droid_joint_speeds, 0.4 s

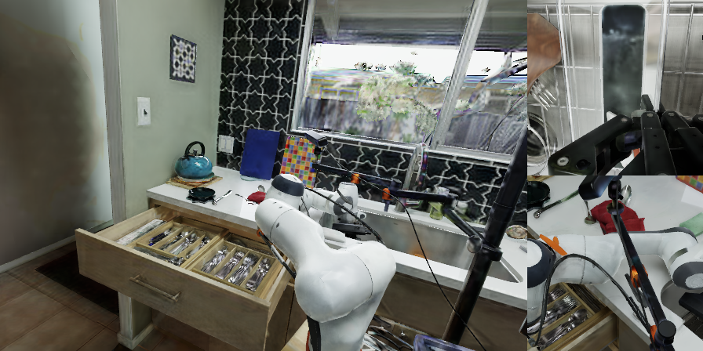R joints -15 84 -77 -94 78 108 -33, 641 179 95, 5 -17 -98, -27 95 -17, 3. Camera -484 -111 747, 77 57 -28, 62 -78 11

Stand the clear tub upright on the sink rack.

[-0.03, 0.00, 0.10, 0.02, -0.01, 0.09, 0.01, 1.00]
